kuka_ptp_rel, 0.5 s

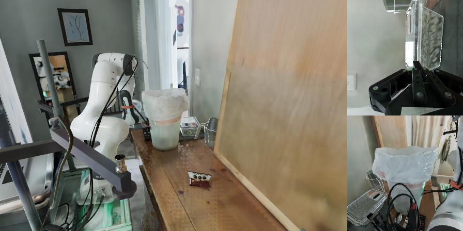R joints 63 28 3 -127 -95 96 64, 451 378 80, 95 -31 -7, -8 1 -100, 1. Camera 77 -878 635, 26 89 -37, 96 -28 0

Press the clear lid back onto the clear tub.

PTP_REL {A1 -0.07, A2 -0.01, A3 0.02, A4 0.03, A5 -0.14, A6 -0.02, A7 -0.03}
GRIP(0.0)
